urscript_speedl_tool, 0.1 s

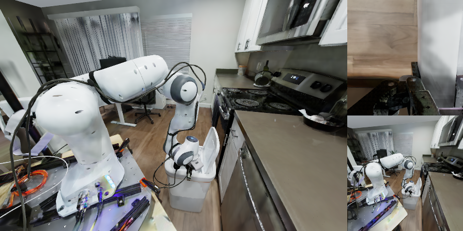R 107 774 530, 0 100 -2, 21 2 98, 27. Camera 401, 0 46 89, 100 0 0

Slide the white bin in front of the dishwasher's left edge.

speedl(in_tool([0.000, -0.064, 0.022, -0.02, -0.03, 0.05]), a=5)
rq_move(254)
